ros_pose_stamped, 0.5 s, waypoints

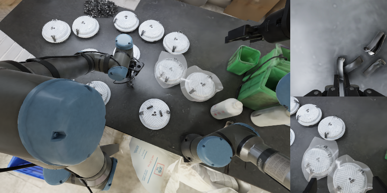R 370 -367 424, 48 0 -88, -2 -100 -1, 88. L 478 38 15, 0 0 -100, -81 59 0, 10. Camera 74 -5 760, 32 -6 -95, -8 -100 4
right_pose: {position: {x: 0.3696, y: -0.3672, z: 0.4244}, orientation: {x: -0.969, y: 0.009, z: -0.248, w: 0.002}}
right_gripper: {position: 0.0876}
left_pose: {position: {x: 0.4784, y: 0.0381, z: 0.0155}, orientation: {x: 0.451, y: -0.892, z: -0.002, w: 0.001}}
left_gripper: {position: 0.0095}

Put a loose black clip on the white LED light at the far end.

left_pose: {position: {x: 0.4890, y: 0.0588, z: 0.0857}, orientation: {x: 0.451, y: -0.892, z: -0.001, w: 0.001}}
left_gripper: {position: 0.0002}
